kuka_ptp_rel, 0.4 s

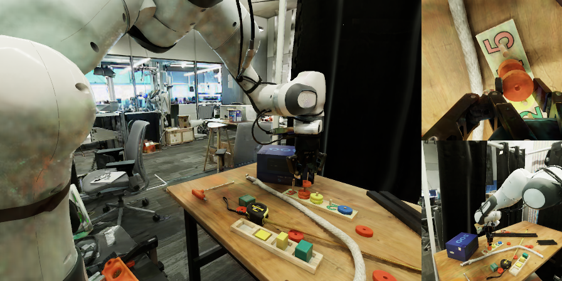R joints 22 44 -28 -92 24 129 100, 692 -16 70, 0 -1 -100, 90 -43 0, 35. Camera 34 -300 355, 64 74 -21, 75 -66 -3

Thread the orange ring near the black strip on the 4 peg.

PTP_REL {A1 -0.28, A2 0.52, A3 0.40, A4 0.29, A5 0.04, A6 0.30, A7 0.06}
GRIP(0.0)
